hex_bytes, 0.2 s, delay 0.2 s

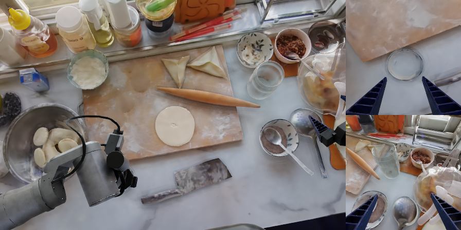R 407 836 212, -41 59 70, 86 -1 52, 103. L -162 957 32, 1 100 3, 98 0 -17, 69. Camera 1013, 0 97 22, 100 0 0

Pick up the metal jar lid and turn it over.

8008008008008008000007FD81983D7F97D9804522
